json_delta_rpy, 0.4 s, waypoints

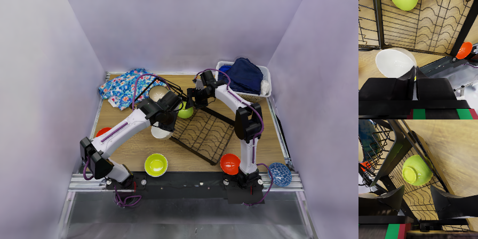R 413 -45 95, 22 56 -80, 34 -81 -48, 77. L 211 64 200, 31 -29 -90, -34 -92 18, 5. Camera -162 36 949, 49 -1 -87, 0 -100 1

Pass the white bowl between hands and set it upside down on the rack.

{"right": {"position": {"x": -37.1, "y": -31.3, "z": 77.2}, "rotation": {"roll": 34.4, "pitch": 9.1, "yaw": -5.6}, "grip": 0.99}, "left": {"position": {"x": 42.8, "y": -39.1, "z": 72.6}, "rotation": {"roll": -31.8, "pitch": 10.7, "yaw": 5.3}, "grip": 0.00}}
